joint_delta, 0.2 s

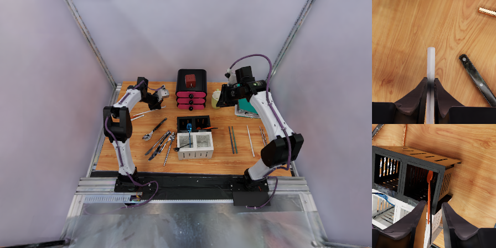R joints 13 91 95 -58 -22 13, 348 -153 257, 45 48 -75, 23 -87 -43, 16. L joints -5 119 95 -45 35 64, 461 190 92, 25 -60 -76, -96 -28 -10, 7. Camera -183 6 943, 52 2 -86, 0 -100 -2

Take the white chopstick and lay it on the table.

R488531533454415483504 L473389422554530536493
